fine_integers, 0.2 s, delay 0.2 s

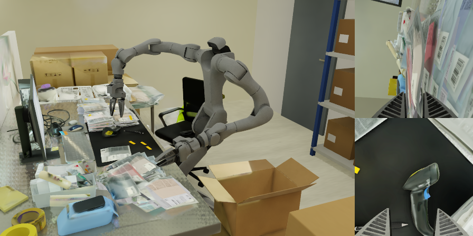R 306 -285 141, 12 13 -98, 73 -68 0, 64. L 216 355 86, 96 20 -21, -17 -20 -97, 24. Base. Camera 615 1715 841, -33 -88 -34, -94 35 0
30616,-28535,14066,-28098,-12201,-2522,6401,21565,35516,8647,-15767,10862,-10735,2438,0,0,0

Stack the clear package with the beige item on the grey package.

30621,-28537,14080,-28108,-12212,-2520,6444,22642,35694,8534,-15767,10862,-10735,2594,-20,3,1
